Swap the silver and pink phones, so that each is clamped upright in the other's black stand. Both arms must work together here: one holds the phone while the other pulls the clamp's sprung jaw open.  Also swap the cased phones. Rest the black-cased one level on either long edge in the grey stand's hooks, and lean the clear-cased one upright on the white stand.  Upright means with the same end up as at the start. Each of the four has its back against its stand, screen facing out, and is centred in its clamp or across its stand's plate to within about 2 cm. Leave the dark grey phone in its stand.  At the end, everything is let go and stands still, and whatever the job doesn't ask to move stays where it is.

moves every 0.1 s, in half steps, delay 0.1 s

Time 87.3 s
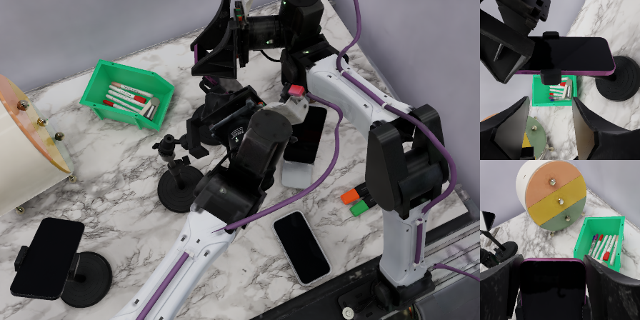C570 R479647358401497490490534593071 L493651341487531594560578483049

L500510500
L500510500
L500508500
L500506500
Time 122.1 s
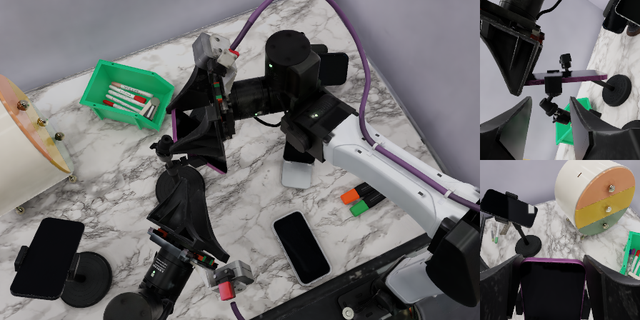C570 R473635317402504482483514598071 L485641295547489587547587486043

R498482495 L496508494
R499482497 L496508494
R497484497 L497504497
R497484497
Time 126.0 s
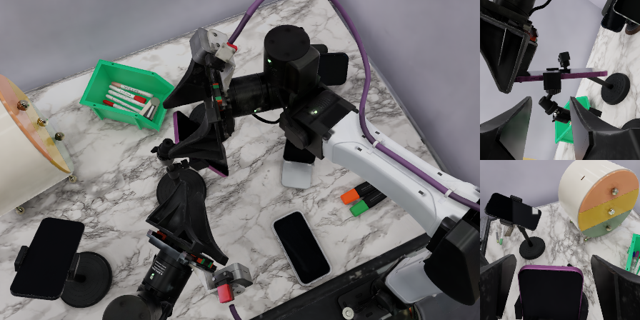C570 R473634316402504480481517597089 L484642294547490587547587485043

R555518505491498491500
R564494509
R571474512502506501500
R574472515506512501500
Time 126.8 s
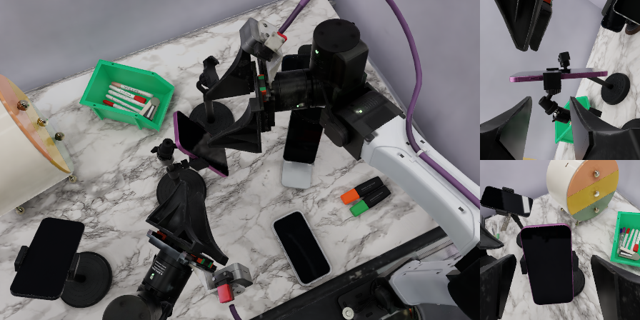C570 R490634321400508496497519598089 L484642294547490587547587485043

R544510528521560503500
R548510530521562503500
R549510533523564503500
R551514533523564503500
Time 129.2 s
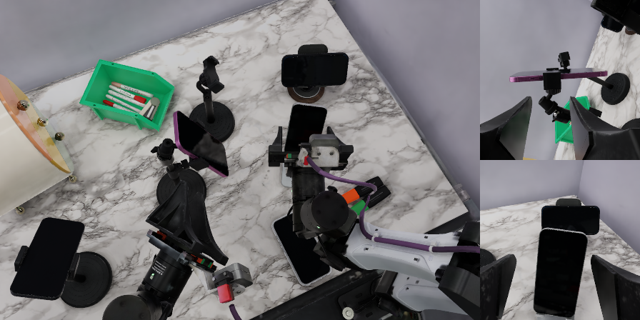C570 R532668333509492599599491490089 L484642294547490587547587485043

R517500527508526512500
R508506526505512509500
R505506524503504508500
R497504521501500507500
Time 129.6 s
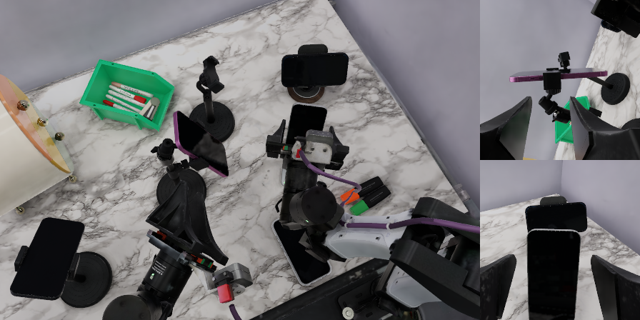C570 R534670336518491598598492481089 L484642294547490587547587485043

R493506521502498505500
R490508522
R491508520501498503500
R492496514504498506500
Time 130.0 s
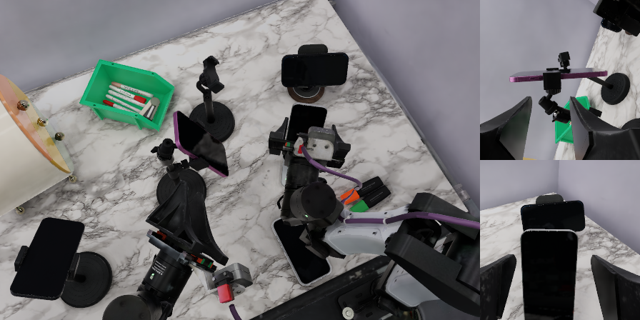C570 R535672337520492598598491480089 L484642294547490587547587485043

R492482508508498512500
R491476505509498515500
R491476505509498515500
R493478506508498512500
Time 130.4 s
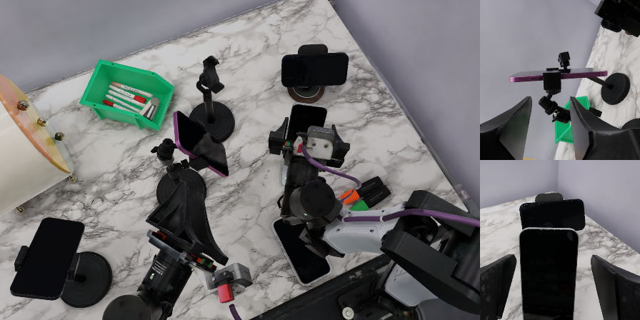C570 R535673338520492598598492480089 L484642294547490587547587485043

R493478506508498512500
R493478506508498512500
R493478506508498512500
R493478506508498512500
R494480504507498510500
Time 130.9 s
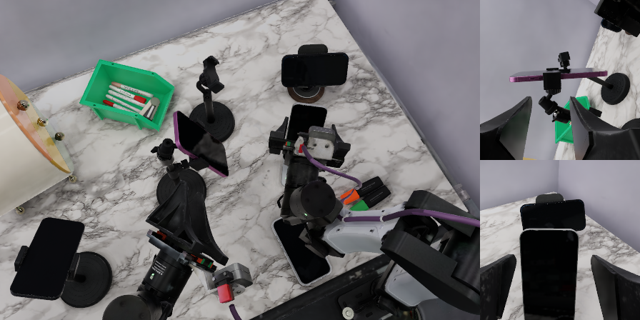C570 R535672338520492598598493480089 L484642294547490587547587485043

R494484504506498507500
R497492503
hold
hold
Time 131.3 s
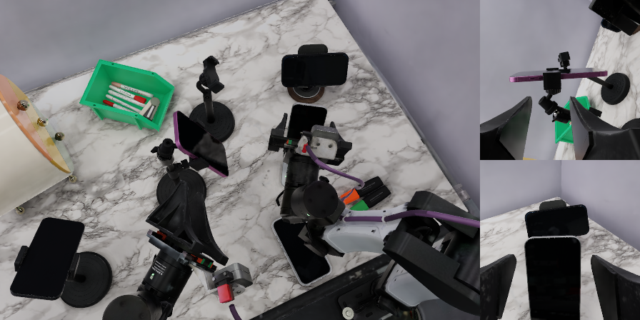C570 R534669338519490598598499480089 L484642294547490587547587485043

hold
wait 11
R497502512
R495498522496498498500
R493498530
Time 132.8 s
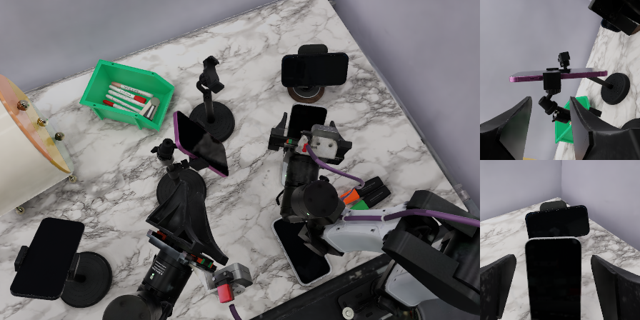C570 R534669340520489597598499480089 L484642294547490587546587485043

R496502529495496498500
R499508528495496498500
R499512528495496498500
R499510526496496498500
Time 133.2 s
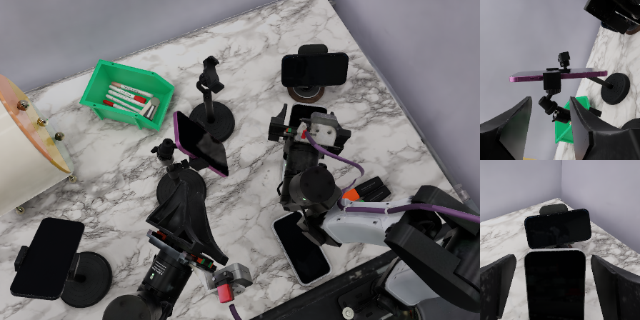C570 R535669344520491598598497480089 L484642294547490587546587485043

R496510520496496498500
R498510514
R501506513
R502502514498500499500
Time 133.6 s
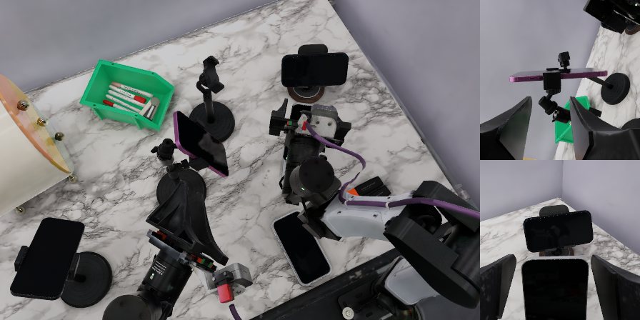C570 R535670347519492598598496481089 L484642294547490587546587485043

R504500506
R504500495
R503502493
R503502493
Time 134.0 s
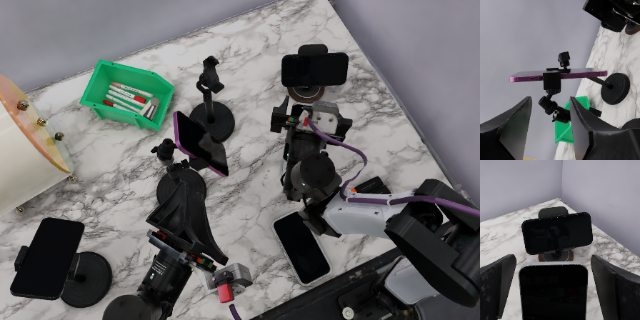C570 R535670348519492598598496481089 L484642294547490587546587485043

R503502493
R503502493
R503502493
R503502493
R503500493
R505500493
R504504495
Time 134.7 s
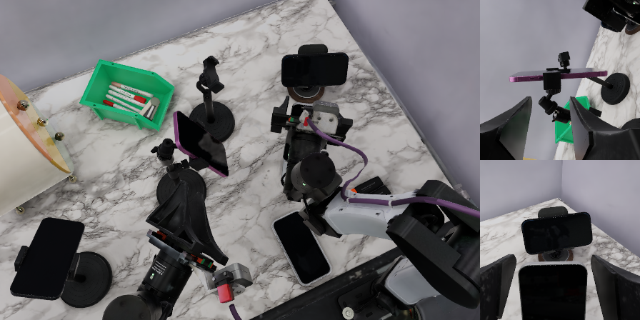C570 R536670348519492598598496481089 L484642294547490587546587485043

R503506497
R503506499
R501504498
hold
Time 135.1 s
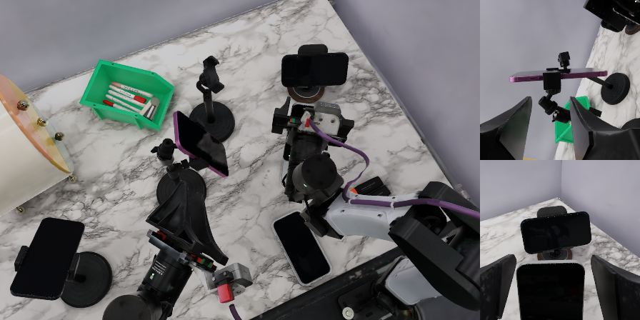C570 R536670348519492598598496481089 L484642294547490587546587485043

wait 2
R500502500500502500460
R500502500502502501460
R500502500502502501460
R500502500500500500460
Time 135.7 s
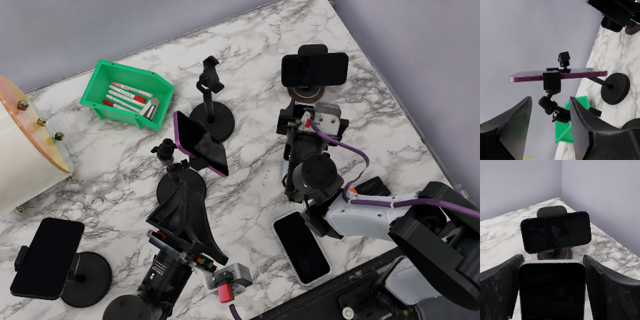C570 R536670348519492598598497481070 L484642294547490587546587485043

R500502500500500500460
R499502502500500500460
hold
hold
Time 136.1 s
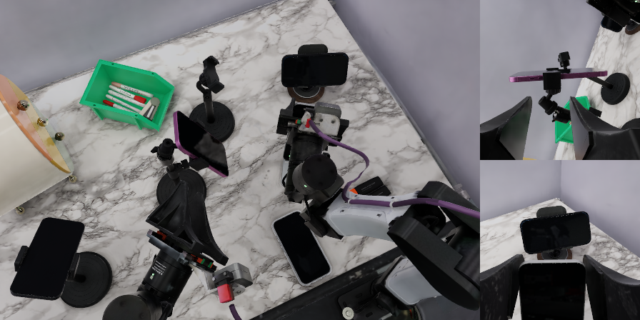C570 R536670348519492598598497480070 L484642294547490587546587485043

R504472506508502508490
R510442511515504515490
R512436512518504519490
R515420511521506522490
R524406510524508524490
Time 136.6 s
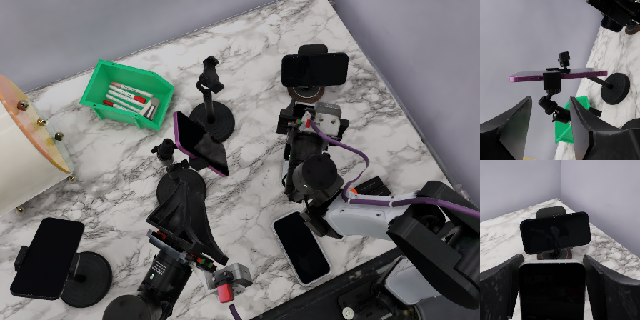C570 R537670348520492598598497480070 L484642294547490587546587485043

R521414492520502520490
R515428472513496515490
R500438471507480514490 L509502509493492501525
R493454477499466513490 L518506519486482502525
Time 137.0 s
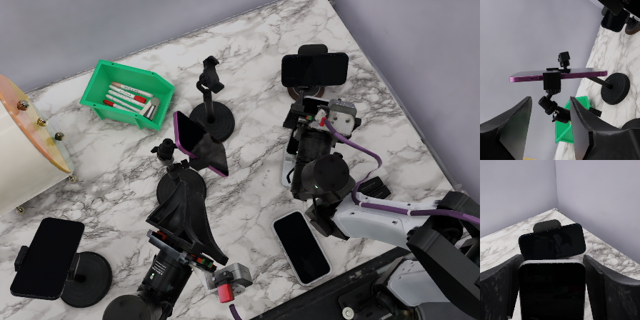C570 R540662346522488597597504478070 L484642294547490588546587485047

R475446493498454514490 L537492534478472501518
R460438502497444516490 L558468543476466496500
R463452505497454512490 L540464533481470494500
R457456507497452512490 L526472544480468491500
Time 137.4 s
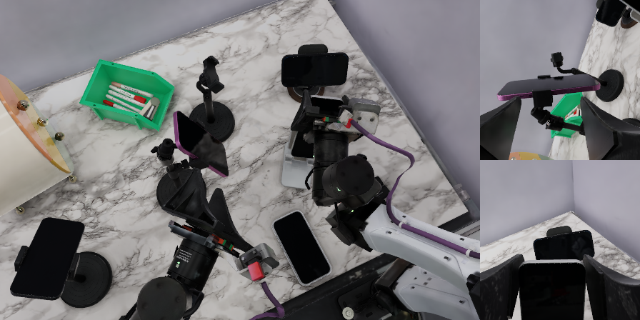C570 R540655344507489599599511494070 L492641299540499592546587481068

R455446508499452513490 L514488557475468491500
R461434509502454514490 L520486564476470490500
R463416505507452518490 L519488570479472488500
R461410505509450519490 L510494572481472489500
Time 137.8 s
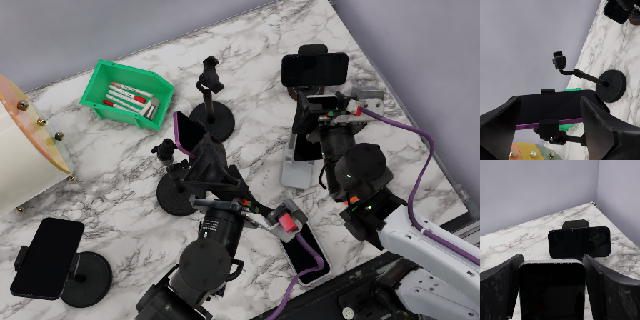C570 R537655345487496599598513513070 L497638310525508596551584480068

R461412505509452519490 L503496573483474490500
R456418511507448518490 L500504579484474491500
R450424513505444518490 L495510581484472493500
R454428510506452516490 L491508566488476493500
